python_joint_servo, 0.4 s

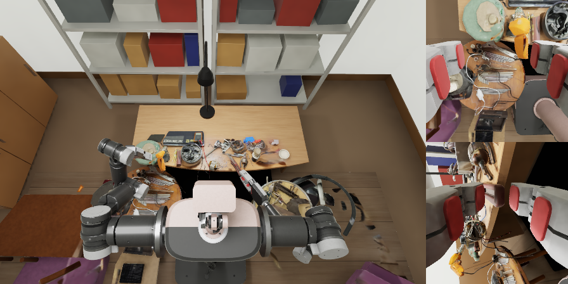R joints -110 82 -139 55 37 41 -122, 431 -213 12, 82 42 -38, -35 -15 -93, 44. L joints -125 -97 112 -127 -3 146 -25, 423 405 312, 30 -1 -96, -4 -100 0, 105. Camera -88 9 1494, 46 -1 -89, 0 -100 1
right.servo_j([-1.918, 1.439, -2.419, 0.952, 0.650, 0.707, -2.121])
right.gripper.move(0.044)
left.servo_j([-2.187, -1.691, 1.952, -2.214, -0.047, 2.546, -0.434])
left.gripper.move(0.105)

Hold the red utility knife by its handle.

right.servo_j([-1.885, 1.461, -2.434, 0.882, 0.645, 0.734, -2.095])
right.gripper.move(0.046)
left.gripper.move(0.106)
